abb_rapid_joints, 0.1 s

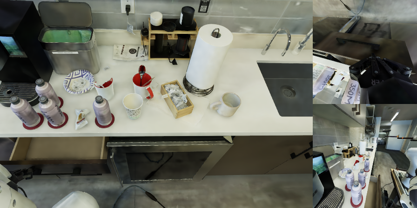R joints 55 21 6 -149 -88 139 138, 268 288 134, 59 -21 -78, 0 97 -26, 0. Camera 13 -203 1047, 56 -3 -82, 2 -100 5
MoveAbsJ [54.7,20.8,6.1,-148.9,-88.0,139.4,138.5], vmax, fine, tool0;
g_MoveTo 0.2;

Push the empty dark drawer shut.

MoveAbsJ [50.2,25.0,2.4,-142.2,-91.9,142.8,131.9], vmax, fine, tool0;
g_MoveTo 0.0;
